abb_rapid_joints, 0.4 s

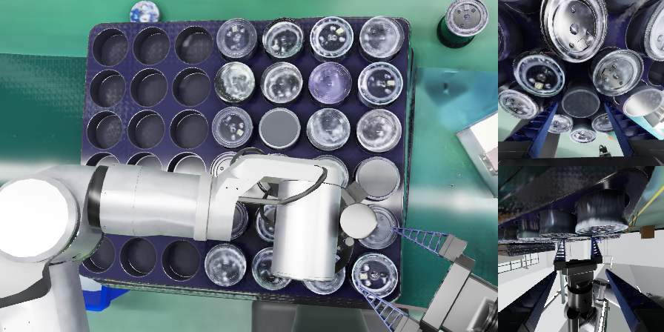R joints 36 -28 -2 -134 -102 55 7, 208 -85 212, 46 83 -31, -87 49 3, 96. L joints -89 37 -83 -110 85 73 -46, 257 -4 141, -4 -4 -100, 66 -75 0, 92. Camera 299 -1 901, 7 16 -98, 0 -99 -16
T_ROB_R: MoveAbsJ [35.9,-28.5,-2.3,-134.1,-102.2,55.3,6.7], vmax, fine, tool0;
T_ROB_R: g_MoveTo 95.8;
T_ROB_L: MoveAbsJ [-89.4,37.3,-82.8,-109.8,85.0,73.5,-45.8], vmax, fine, tool0;
T_ROB_L: g_MoveTo 91.7;

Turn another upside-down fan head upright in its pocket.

T_ROB_R: g_MoveTo 95.5;
T_ROB_L: MoveAbsJ [-88.4,36.7,-83.7,-109.2,83.9,72.7,-45.7], vmax, fine, tool0;
T_ROB_L: g_MoveTo 92.5;
